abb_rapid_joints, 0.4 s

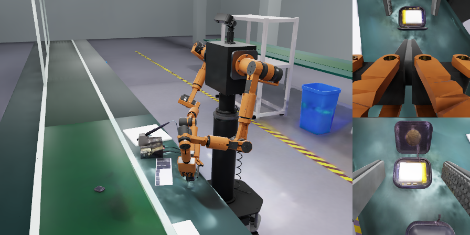R joints 127 -111 -147 -52 26 45 -8, 351 275 16, 33 63 -70, 89 -46 0, 67. L joints -106 -78 98 -89 -48 112 100, 388 339 47, -26 -48 -84, -88 47 0, 0. Camera 938 1681 912, -32 -88 -34, -94 34 0
T_ROB_R: MoveAbsJ [127.0,-111.2,-147.2,-51.9,26.0,44.5,-7.7], vmax, fine, tool0;
T_ROB_R: g_MoveTo 67.5;
T_ROB_L: MoveAbsJ [-106.3,-77.5,97.9,-88.9,-48.2,112.1,99.7], vmax, fine, tool0;
T_ROB_L: g_MoveTo 0.0;

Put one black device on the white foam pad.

T_ROB_R: MoveAbsJ [127.0,-111.3,-147.4,-51.6,25.7,44.0,-7.6], vmax, fine, tool0;
T_ROB_R: g_MoveTo 40.2;
T_ROB_L: MoveAbsJ [-106.2,-77.6,98.0,-88.7,-48.1,111.9,99.8], vmax, fine, tool0;
